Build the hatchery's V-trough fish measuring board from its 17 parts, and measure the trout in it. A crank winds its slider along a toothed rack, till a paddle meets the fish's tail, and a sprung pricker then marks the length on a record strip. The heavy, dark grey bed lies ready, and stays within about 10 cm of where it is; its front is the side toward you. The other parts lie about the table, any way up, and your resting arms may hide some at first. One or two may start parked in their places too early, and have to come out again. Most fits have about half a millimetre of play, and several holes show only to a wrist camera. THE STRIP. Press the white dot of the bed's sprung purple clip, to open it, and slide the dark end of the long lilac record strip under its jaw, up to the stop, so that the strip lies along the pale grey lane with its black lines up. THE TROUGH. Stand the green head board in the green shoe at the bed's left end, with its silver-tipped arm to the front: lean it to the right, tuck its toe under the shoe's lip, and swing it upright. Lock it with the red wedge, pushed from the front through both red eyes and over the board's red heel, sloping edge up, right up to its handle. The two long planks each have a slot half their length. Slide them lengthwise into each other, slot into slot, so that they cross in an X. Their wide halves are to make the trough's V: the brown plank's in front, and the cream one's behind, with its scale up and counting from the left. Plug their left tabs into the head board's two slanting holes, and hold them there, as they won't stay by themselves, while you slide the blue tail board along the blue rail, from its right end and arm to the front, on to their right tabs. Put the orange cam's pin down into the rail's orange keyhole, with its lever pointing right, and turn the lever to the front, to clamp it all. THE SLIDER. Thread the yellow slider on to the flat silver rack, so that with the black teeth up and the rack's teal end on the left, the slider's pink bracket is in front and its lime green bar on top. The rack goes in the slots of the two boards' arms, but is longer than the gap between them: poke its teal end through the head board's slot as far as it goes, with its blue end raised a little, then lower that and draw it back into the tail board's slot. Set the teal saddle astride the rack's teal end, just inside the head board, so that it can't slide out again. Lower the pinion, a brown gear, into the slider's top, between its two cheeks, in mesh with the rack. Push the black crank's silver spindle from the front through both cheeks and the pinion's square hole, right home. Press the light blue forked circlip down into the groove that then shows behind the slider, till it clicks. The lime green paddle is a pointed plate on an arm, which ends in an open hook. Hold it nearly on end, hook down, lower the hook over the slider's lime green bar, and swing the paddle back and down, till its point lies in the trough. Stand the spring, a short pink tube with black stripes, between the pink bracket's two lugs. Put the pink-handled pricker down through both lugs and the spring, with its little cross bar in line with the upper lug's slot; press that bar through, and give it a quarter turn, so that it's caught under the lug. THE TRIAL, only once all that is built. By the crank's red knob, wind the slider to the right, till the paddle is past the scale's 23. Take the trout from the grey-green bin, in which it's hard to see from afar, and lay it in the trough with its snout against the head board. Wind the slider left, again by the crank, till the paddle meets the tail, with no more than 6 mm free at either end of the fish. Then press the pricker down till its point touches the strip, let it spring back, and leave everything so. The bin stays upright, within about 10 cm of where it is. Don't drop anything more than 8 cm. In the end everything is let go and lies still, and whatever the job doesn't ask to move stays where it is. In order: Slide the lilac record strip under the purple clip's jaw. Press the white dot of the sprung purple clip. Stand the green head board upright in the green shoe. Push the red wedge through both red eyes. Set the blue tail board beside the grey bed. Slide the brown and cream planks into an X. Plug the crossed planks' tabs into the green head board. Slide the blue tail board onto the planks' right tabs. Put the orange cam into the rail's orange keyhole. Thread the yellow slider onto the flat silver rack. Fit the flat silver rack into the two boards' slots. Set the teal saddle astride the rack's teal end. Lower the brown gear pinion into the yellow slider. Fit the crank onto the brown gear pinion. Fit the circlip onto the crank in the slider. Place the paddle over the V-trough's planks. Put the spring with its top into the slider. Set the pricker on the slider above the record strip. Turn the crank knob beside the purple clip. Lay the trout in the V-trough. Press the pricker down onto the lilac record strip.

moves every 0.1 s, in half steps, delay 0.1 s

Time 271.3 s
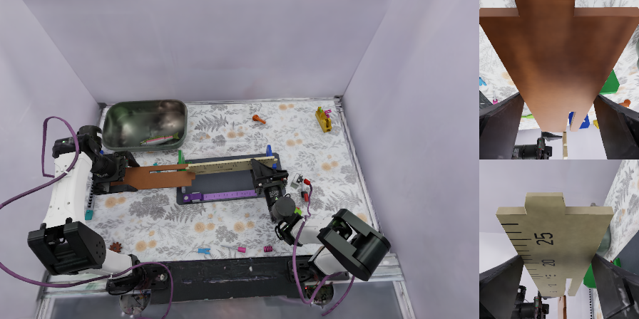C561 R516692352478493597502600508080 L415697339510599511490490599080

R522504499 L482502503
R526510503498508500490 L473504513502494504490
R528510503498510500490 L471506517502492506490
R530510503498510500490 L469506517502490506490
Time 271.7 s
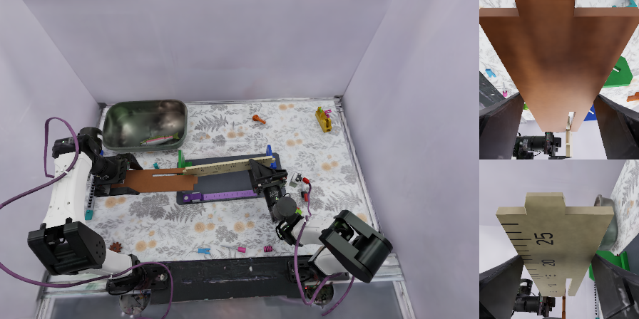C561 R515691351474492596500600509080 L417697337515599508494493600080

R528510503498510500490 L471506517502492506490
R528510503498510500490 L473504517504492508490
R522510501498508500490 L477502515504494508490
R514510499498506498490 L485498513506496508490
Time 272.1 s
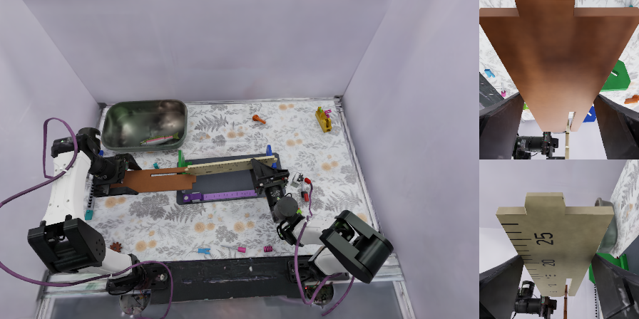C561 R517691351476491597499600509080 L416698338515599507492494599080

R508508500 L490496510504496506490
R504504500 L492496508
L496494504
hold
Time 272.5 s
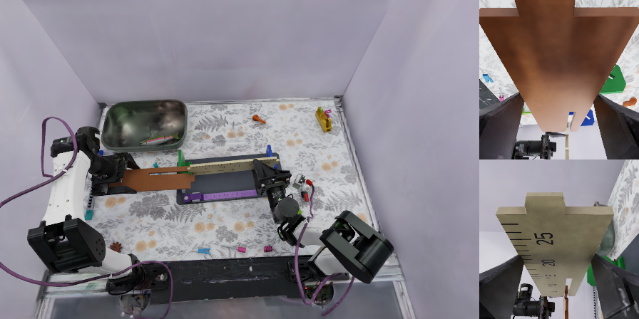C561 R518692351478492597500600508080 L414698339512599508492492599080

hold
hold
hold
hold
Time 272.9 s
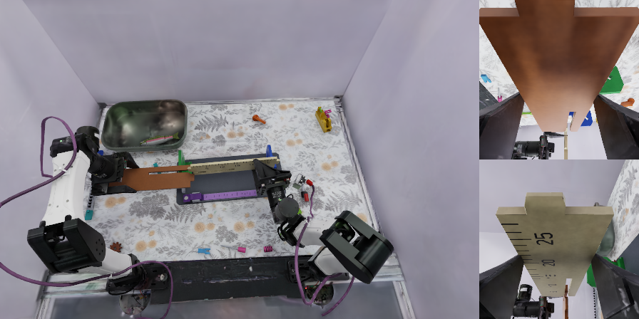C561 R518692351479492597500600508080 L414698339511599509491492599080

hold
hold
R496502498498504500490 L504500502
R496504498498508500490 L508500506504502500490
R492504498498508500490 L512500507
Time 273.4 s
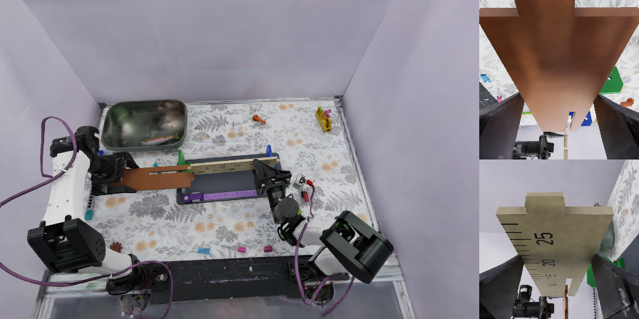C561 R518692351479492598500600508080 L414698339511599509490492599080

R486502499 L516500505
R484502503 L518500503
R482500505 L522500499
R484496505 L520500499
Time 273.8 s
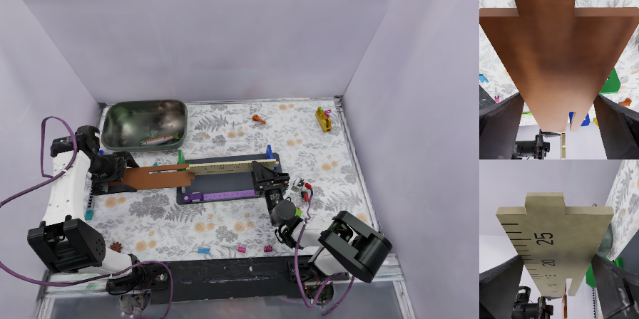C561 R517693350482493598500600507080 L414698340511599510489492599080

R486492507 L518500497
R488492507 L516500495
R488492509 L514500495
R488492509 L514500495
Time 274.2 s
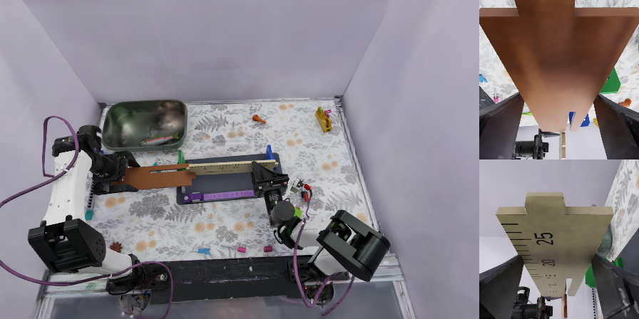C561 R517693350483493598500600507080 L415698340511599510489492599080

R486492507 L514500495
R488494507 L512500495
R494496504 L508500494
L504502494
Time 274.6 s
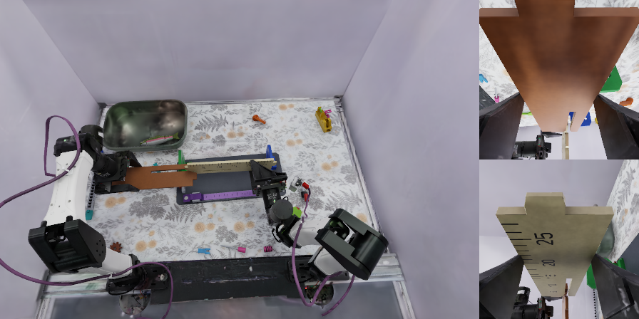C561 R516693351482493598500600507080 L416697340511599510490491599080

L504502496
L504502498
hold
hold
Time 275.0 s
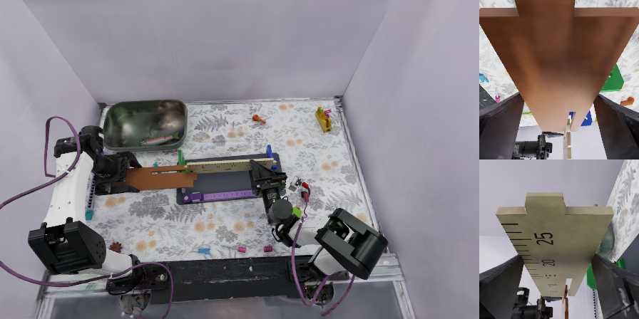C561 R515693351482493598500600507080 L416697339511599510491491599080

hold
hold
hold
R488500499 L514502503498498500490
R476500501500502500490 L526502505498496500490
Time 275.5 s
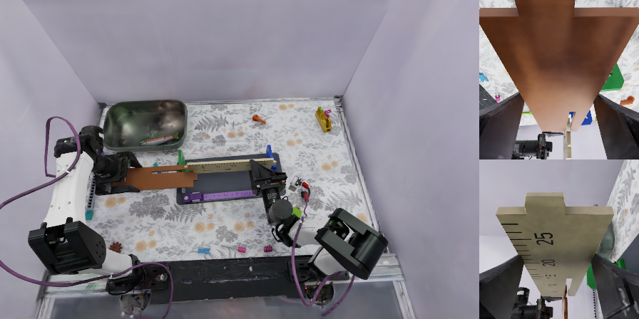C561 R515692351482493598500600507080 L417697339511599510491491599080

R458500498 L544502506
R450504498 L548502504
R462504496 L538500504
R474502499 L528498503
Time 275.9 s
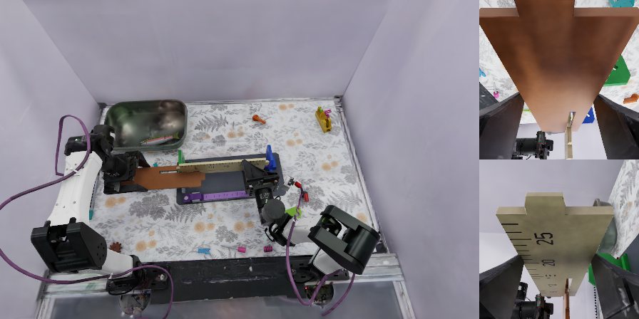C561 R508692350481493598500600507080 L424698340512599509491492599080

R482502499500504500490 L520496503
R480500499 L518496503502498502490
R480500497 L516498501
R482502497 L512500501
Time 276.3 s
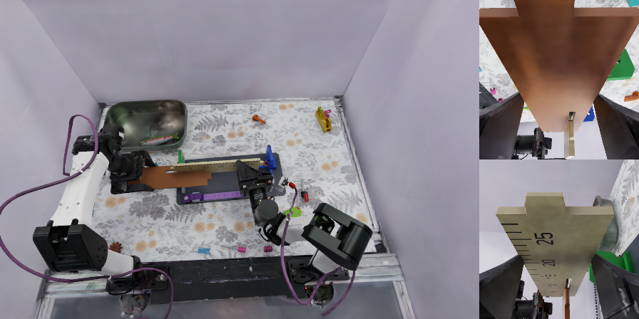C561 R504692350482493598500600507080 L428698340513599509491492599080

R484504497 L512500501
R484506497498500500490 L512498501
R484504497 L512498501
R488506497 L506498502502500502490
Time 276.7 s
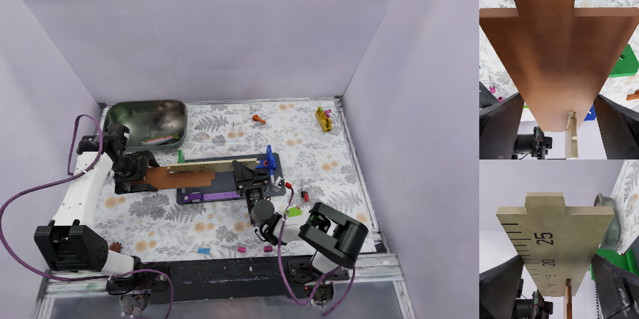C561 R502692350482493598500600508080 L431698340513599509491492599080

R490506498
R494508498 L496500502
R496508500 L494500502
R496508500 L496500502
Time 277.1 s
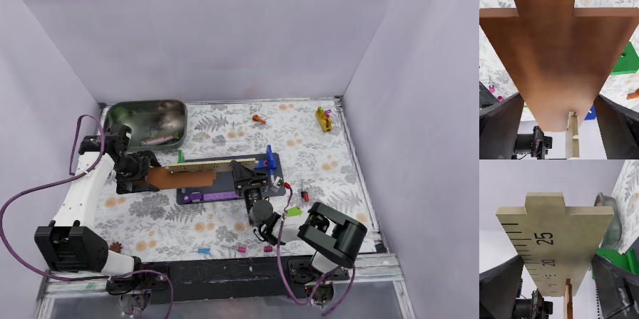C561 R501692350482492598500600508080 L432698340513599509491492599080

R496508500 L496500502
R496508498 L496500502
R498508498 L496500502
R498506498
R500506500
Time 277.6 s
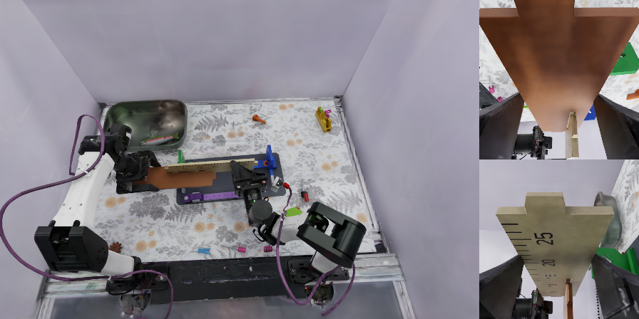C561 R500692350482493598500600508080 L432698340513599509491492599080

R502504500
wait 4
R500502498
R498502498500502500490
R494502496
R488502495
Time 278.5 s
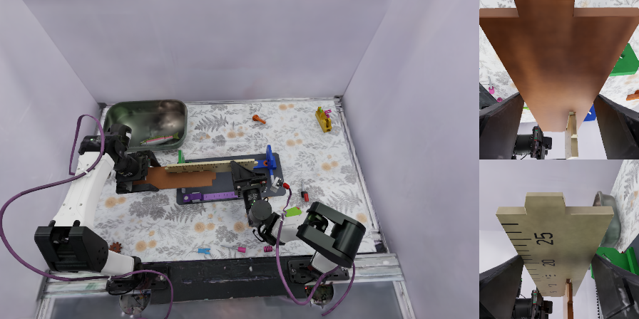C561 R500692350482493598500600507080 L432698340512599509491492599080

R482500497
R480496499
R484492499
R486490499
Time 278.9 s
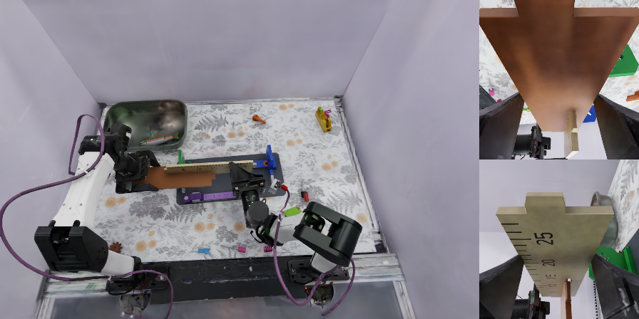C561 R499694349483494598501600506080 L431698341511599510492491599080

R488490499 L504498498
R488490499 L504498498
R488490499 L504498498
R488490499 L506498496
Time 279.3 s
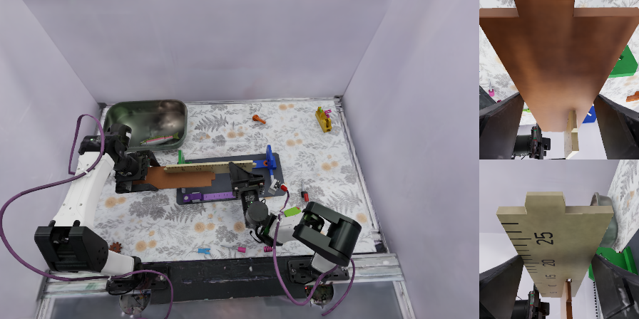C561 R499694349484494599501600506080 L431698341510599510492491599080

R490490500 L506498498
R490490498 L506498498
R492490496 L506498498
R492490496 L506498498
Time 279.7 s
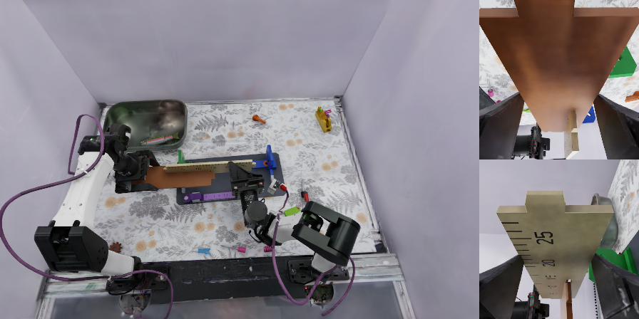C561 R498694350485494599501600506080 L431698341510599510491491599080

R492492496 L506498498
R492492496 L506498498
R492492496 L506498498
R494492496 L506498498
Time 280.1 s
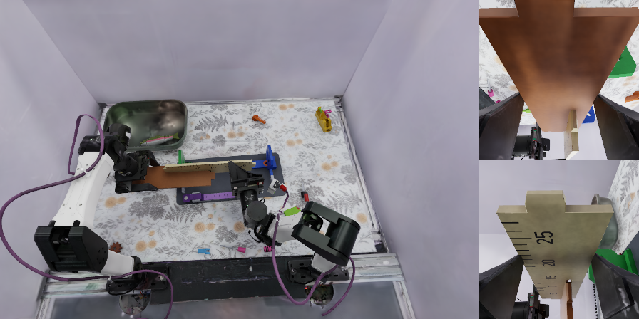C561 R498693350485494599501600506080 L431698341510599510491491599080

R494494496 L506498498
R494494496 L506498498
R494494496 L506498498
R494494496 L506498498
R494494498 L506498498
R494494498 L506498500
R494494498 L506498500
R494496498 L504498500
R494494498 L504498500
R494496498 L504498500
R496496498 L504498500
R496496498 L504498500
R496500500502498504490 L504498500
R498502502502500506490 L504498500
R498502500502498506490 L504498500
R496500500502498506490 L504500500
R494498500 L506498500
R494496500 L506498500
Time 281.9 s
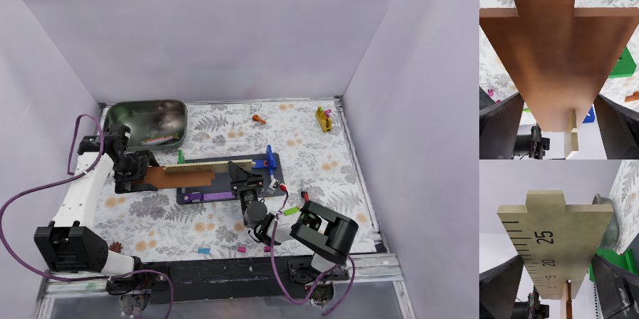C561 R498693350485493599501600507080 L431698341510599510491491599080

R488498499 L506500500
R482498497 L506500500
R482498497 L506500500
R484498497 L506498500
R486498495500496506490 L508500500
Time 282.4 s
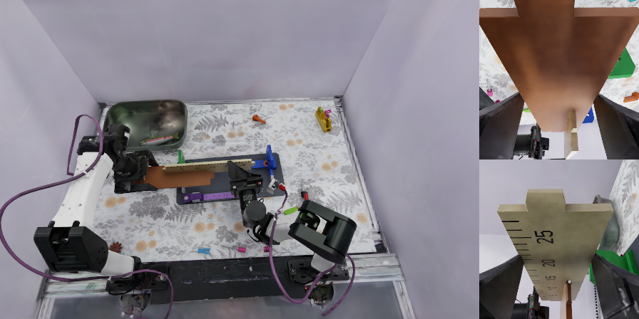C561 R498693350486493599501600507080 L430698341510599510490491599080

R486498493500496506490 L508498500
R486498493502496506490 L508500500
R486498495500496506490 L508500500
R486498495500496504490 L508500500
R486498493500496504490 L508500500
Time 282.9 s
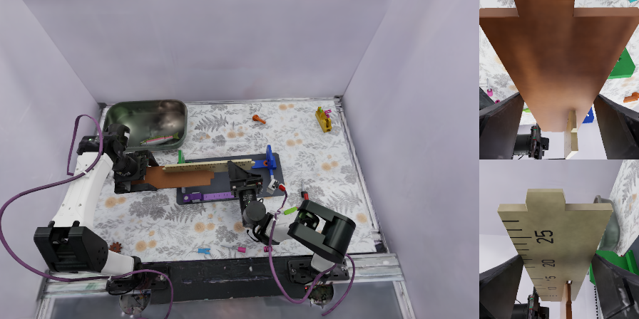C561 R498693350486493599501600507080 L430698341510599510490491599080

R486498495500496504490 L508500500
R486498495500496504490 L508500500
R486498495500496504490 L508500500
R486498493500496504490 L508500500
R486498493500496504490 L508500500
R492498496500496506490 L508500500
R498498498500496506490 L508500500
R500498498500494506490 L508500500
R504498498500496506490 L508500500
R510498500500496506490 L508500500
R516498501500496506490 L508500500
R516498501500496506490 L508500500
R516500499500496506490 L508500500
R514500497 L506500500
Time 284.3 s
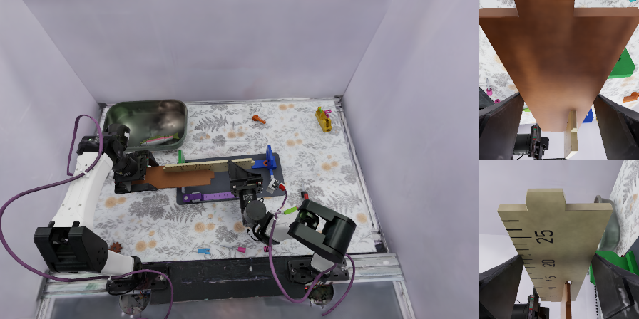C561 R498693350486493599501600508080 L430698341511599510489491599080

R514500497 L506500500
R514500497 L506500500
R514500497 L506500500
R514500497 L506500500
R514502497 L506500500
R514500497 L506500500
R514500497 L506500500
R514500497 L506500500
R514502497 L506500500
R514502497 L506500500
R514500497 L506500500
R512500499500498504490 L506500500
R506498502 L504502500
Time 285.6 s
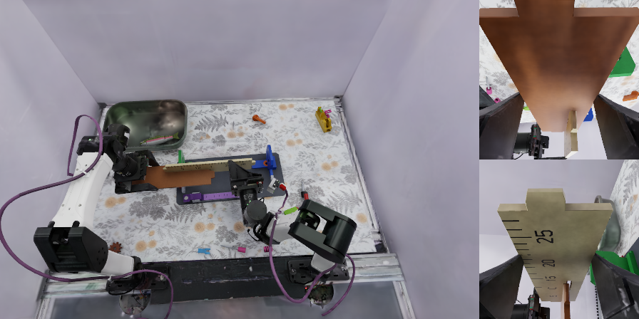C561 R498693351486492599500600508080 L431697341512599510489491599080

hold
L498502502
L498504502
L498504500
L496502500
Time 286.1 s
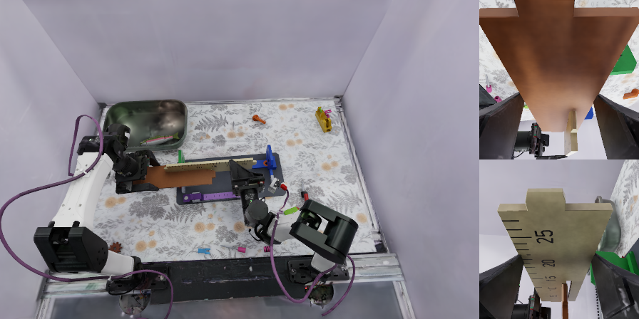C561 R499693351486492599500600508080 L432697341513599511489491599080

L496504500
L496504498
L496504498
L496504498
L496504498
L496502498
L496502498
L496502498
R500496498500500500490 L496502498
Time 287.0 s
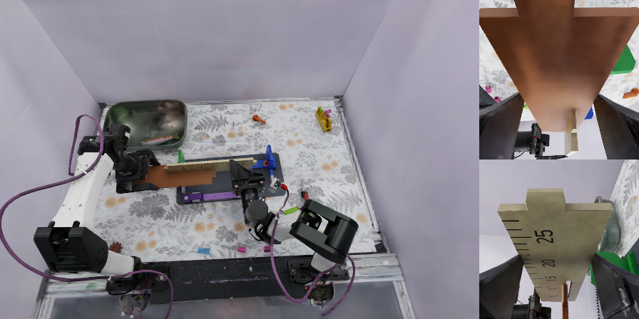C561 R499693351486493599500600507080 L432697341513599511490490599080

R502496498500500496490 L496502498
R504488498 L496502498
R506480496 L496502498
R506482496 L496502498
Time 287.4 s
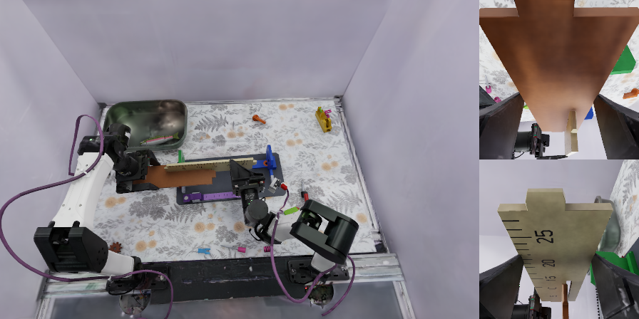C561 R499693351486493599500600507080 L432697341513599511490490599080

R506484498 L496502498
R504488498 L496502498
R504488498 L496502498
R504488498 L496502500
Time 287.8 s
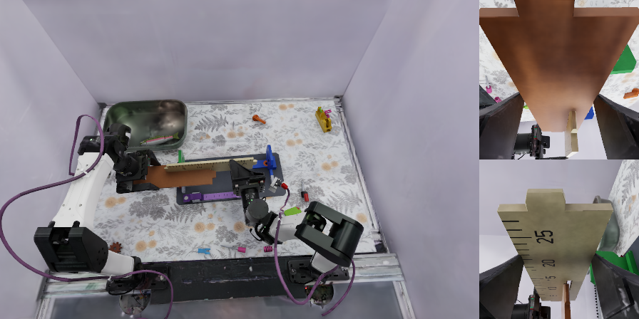C561 R499692351485494599501600506080 L432697341513599511490490599080

R504488498 L496502498
R504488500 L496502500
R504490500 L496502498
R504492500 L496502498
R504492500 L496502498
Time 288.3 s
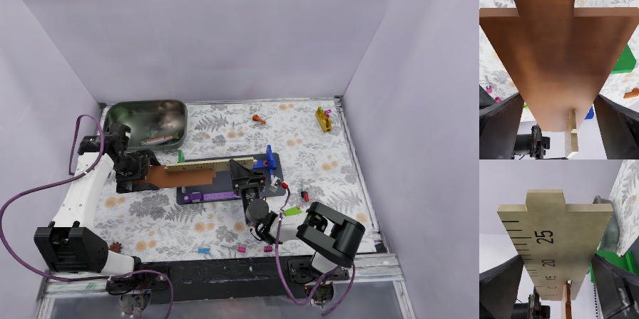C561 R499692351485494599502600506080 L432697341513599511490490599080

R504494500 L496502498
R504494500 L496502498
R504496500 L496502498
R504496500 L496502498
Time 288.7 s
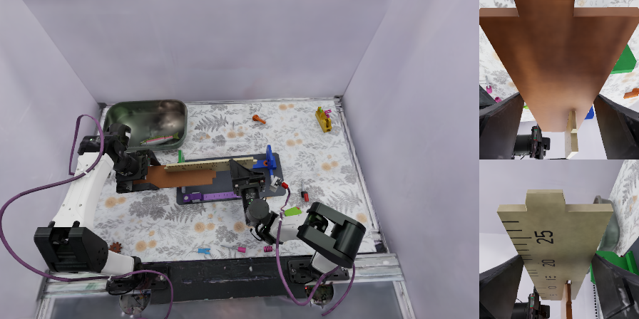C561 R499691350484494599503600507080 L432697341513599511491490599080

R504496500 L496502498
R504496502 L496502500
R504496502 L496502500
R504496502 L496502498
R504496502 L496502498
R504496502 L496502500
R504496502 L496502500
R508496500504502504490 L498502500
R510494498504502506490 L498502498
R510496498504502504490 L498504498
R510496502502504506490 L496504500
R510496504502504506490 L496504502
